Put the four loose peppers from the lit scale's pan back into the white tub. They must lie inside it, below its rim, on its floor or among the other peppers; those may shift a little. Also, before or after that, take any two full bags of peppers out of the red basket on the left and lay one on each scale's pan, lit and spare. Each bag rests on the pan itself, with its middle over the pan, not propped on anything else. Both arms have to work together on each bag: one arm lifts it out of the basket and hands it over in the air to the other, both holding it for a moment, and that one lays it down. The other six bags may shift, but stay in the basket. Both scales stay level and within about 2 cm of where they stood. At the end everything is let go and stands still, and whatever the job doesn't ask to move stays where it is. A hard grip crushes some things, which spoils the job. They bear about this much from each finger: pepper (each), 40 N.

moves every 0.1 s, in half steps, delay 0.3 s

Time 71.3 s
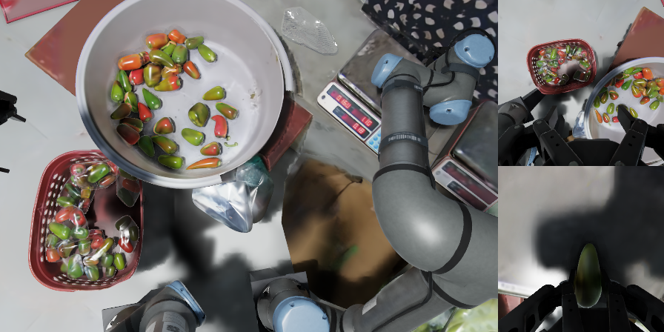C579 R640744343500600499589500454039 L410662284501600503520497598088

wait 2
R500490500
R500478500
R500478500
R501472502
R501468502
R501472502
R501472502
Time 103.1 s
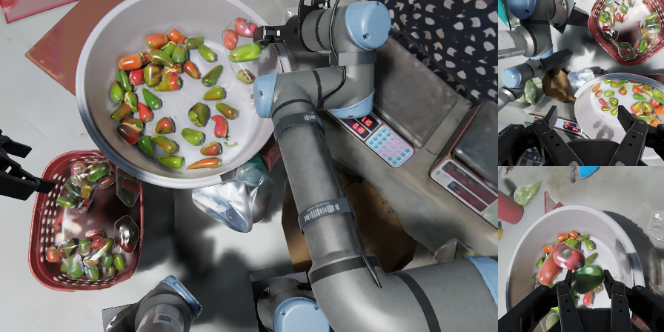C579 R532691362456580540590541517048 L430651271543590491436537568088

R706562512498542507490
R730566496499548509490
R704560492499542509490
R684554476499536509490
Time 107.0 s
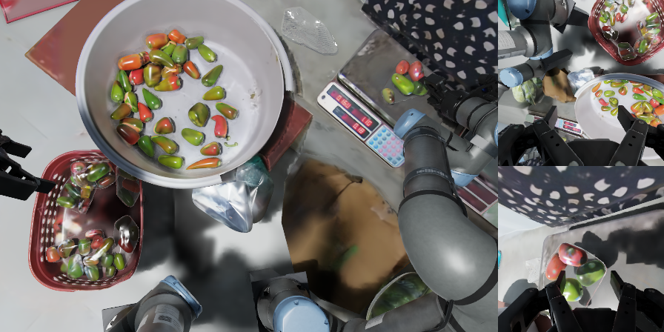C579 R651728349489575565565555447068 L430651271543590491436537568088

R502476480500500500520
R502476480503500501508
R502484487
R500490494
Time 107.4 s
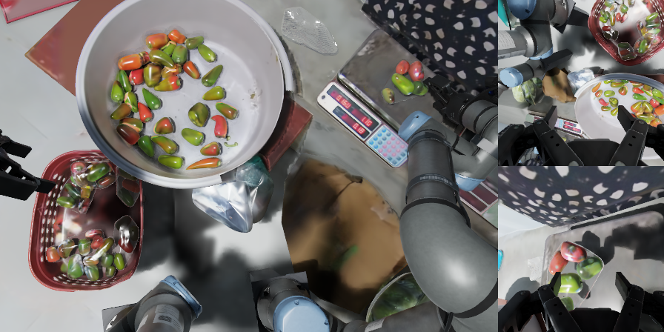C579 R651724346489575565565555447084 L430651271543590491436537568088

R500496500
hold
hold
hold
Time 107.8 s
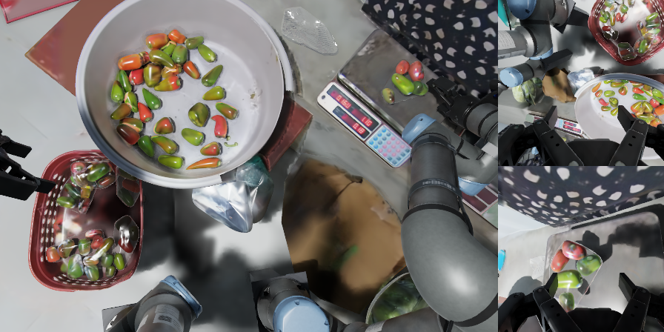C579 R652722343489575565564556448088 L430651271543590491436537568088

hold
hold
hold
hold
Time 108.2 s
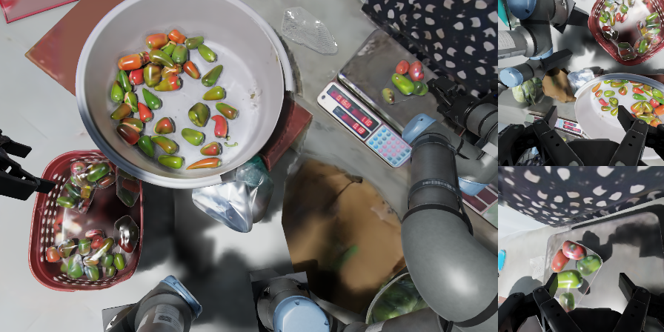C579 R652722343489575566564556448088 L430651271543590491436537568088

hold
hold
hold
hold
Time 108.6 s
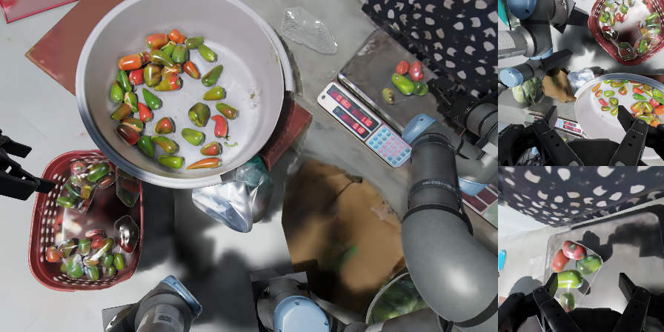C579 R652722344489575566564556448088 L430651271543590491436537568088

hold
hold
hold
hold
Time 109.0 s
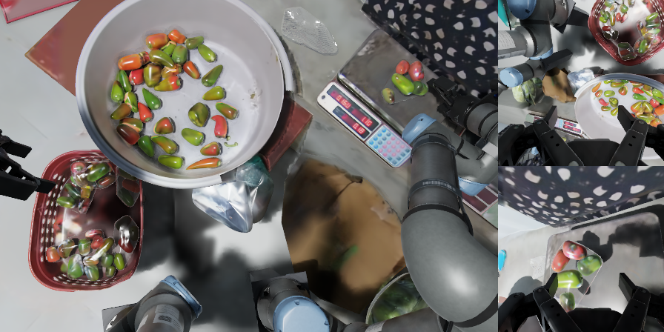C579 R652722344489575566564556448088 L430651271543590491436537568088

done
